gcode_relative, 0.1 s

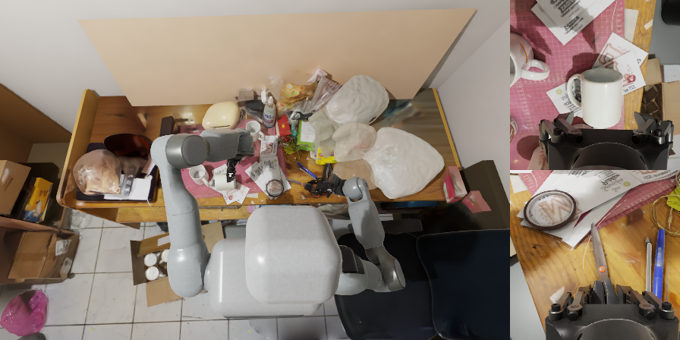R 403 -249 11, 28 52 -81, 88 -47 0, 37. L 432 157 154, -11 26 -96, -99 -3 11, 88. Camera 14 16 1320, 35 1 -94, -2 -100 -2

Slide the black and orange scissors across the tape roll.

T1 G91 G1 X0.0 Y2.5 Z6.3 A0.2 B-0.1 C0.3 S0.0
T2 G91 G1 X0.0 Y0.0 Z0.0 A0.0 B0.0 C0.0 S89.4
